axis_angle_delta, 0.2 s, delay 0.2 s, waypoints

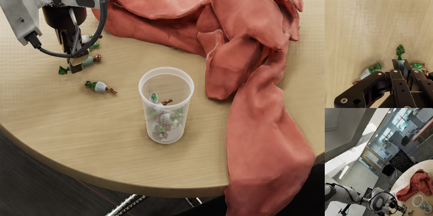R 508 280 39, 1 -1 -100, 2 100 -1, 11. Camera 295 -461 768, 32 58 -75, 88 -47 1

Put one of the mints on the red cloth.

position: -1.4 -5.8 1.0; rotation: 0.00 0.04 1.00 23.3; gripper: 0.1
